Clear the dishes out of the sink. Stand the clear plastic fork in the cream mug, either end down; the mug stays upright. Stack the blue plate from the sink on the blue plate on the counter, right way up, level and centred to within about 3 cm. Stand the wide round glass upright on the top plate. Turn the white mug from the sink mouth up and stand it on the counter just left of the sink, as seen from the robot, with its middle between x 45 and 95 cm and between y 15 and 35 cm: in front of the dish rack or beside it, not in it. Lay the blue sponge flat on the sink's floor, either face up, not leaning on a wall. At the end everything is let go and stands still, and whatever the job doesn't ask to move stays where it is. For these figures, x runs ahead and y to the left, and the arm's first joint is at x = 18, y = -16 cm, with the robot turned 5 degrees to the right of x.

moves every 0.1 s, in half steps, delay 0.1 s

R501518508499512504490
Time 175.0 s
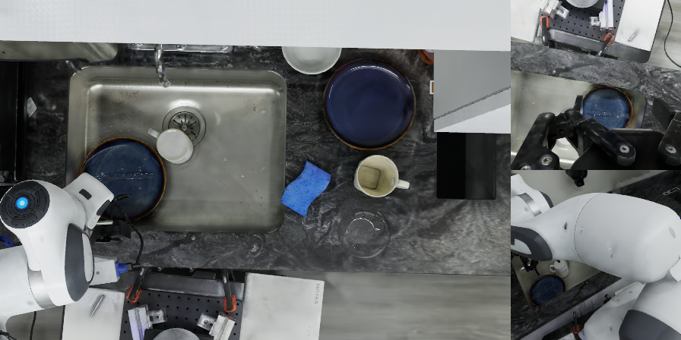C588 R424782229503597478401500488087e450694129

R500536519498522507490
R501566534498542513477
R501588546495558516485
R504608556492570520473
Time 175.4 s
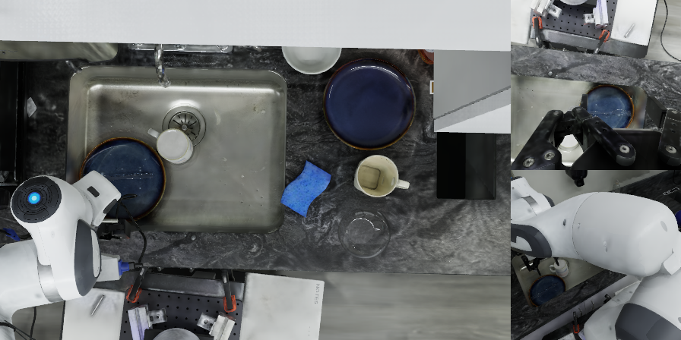C588 R423789232496597478400496502066e450693134

R504618562489578518482
R503622564489580516479
R501624565488582515489
R501622565487582513486
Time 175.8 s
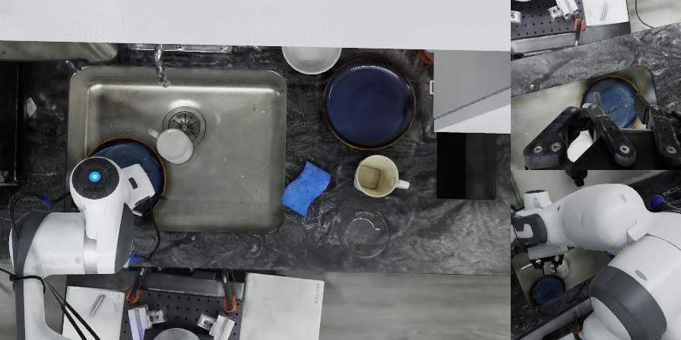C588 R424806240478595478408488538040e449691147

R501622565487582511494
R501622565486582509495
R502624567488584508500
R502626567485582507500
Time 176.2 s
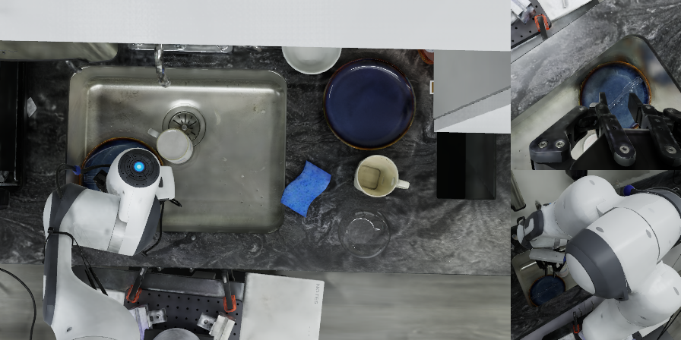C588 R423824249466593484431487571033e450692164

R503630564485582507500
R502634563482580508500
R499638566480578509500
R491642560479568507500
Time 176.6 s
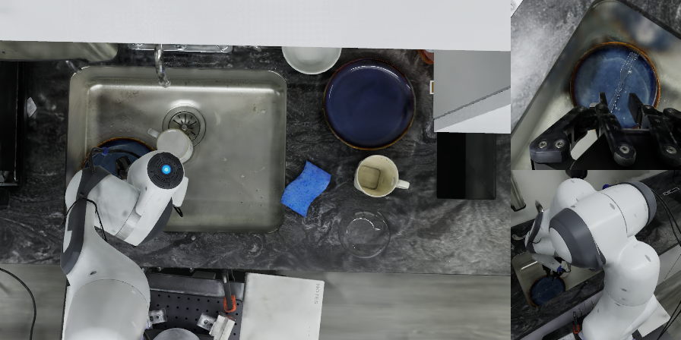C588 R423843256458590493464491593033e450697182

R485646556478560503500
R479636543484542501500
R474624534488528502500
R477582527494516502500
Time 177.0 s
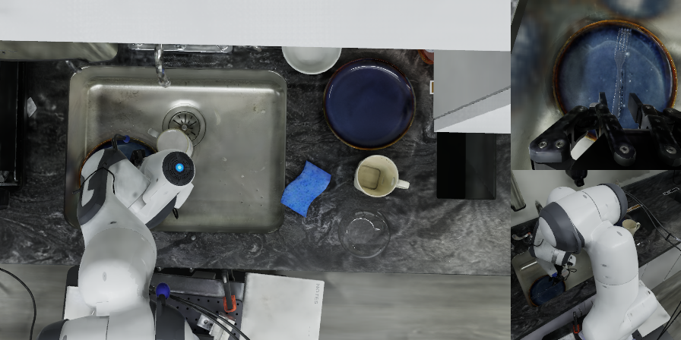C588 R422862260456589494487500599033e451706199

R484546522499510503500
R491516522503506501500
R494498519
R497494516
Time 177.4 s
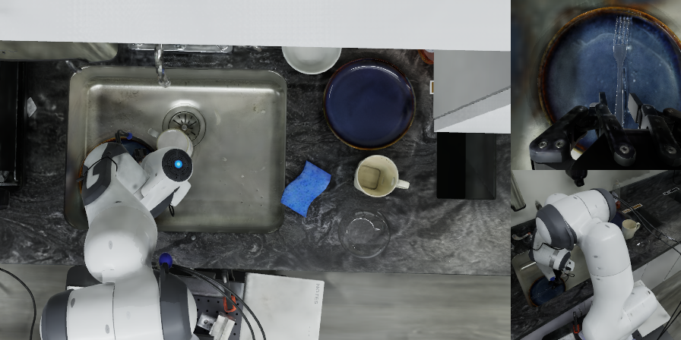C588 R420869261455589494490502599033e451711207

R498494511
R499496509
R499496504
hold
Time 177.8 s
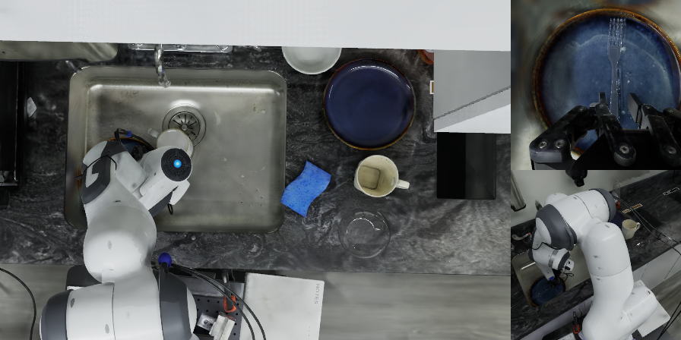C588 R420869263455589496491500600033e451711207

hold
hold
hold
hold
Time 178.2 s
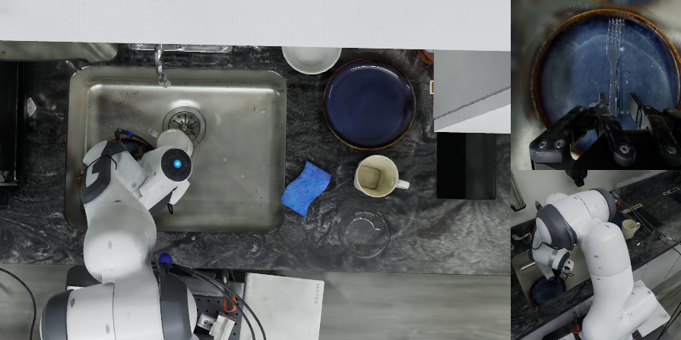C588 R420868264455589496491500600033e451711207

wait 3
R499512498
R499524498498502501500
R499528498
R501532497
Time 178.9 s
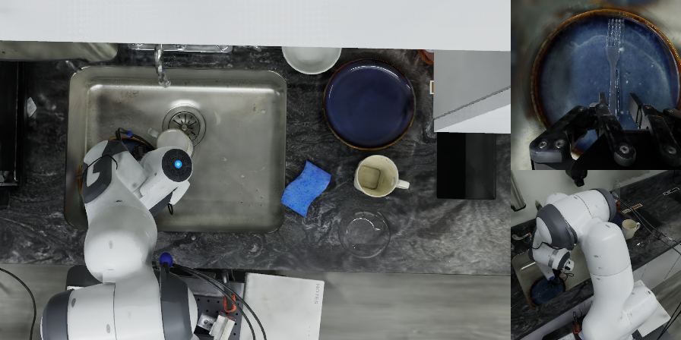C588 R420869263455589496492500600033e451712207

R500532500
R501528504
R500526506
R500524506
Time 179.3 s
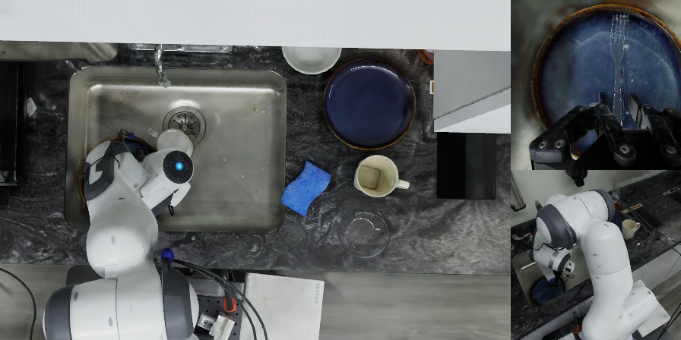C588 R420871262455589496492500600033e451713208

R498522507
R498522507
R498522507
R500522506
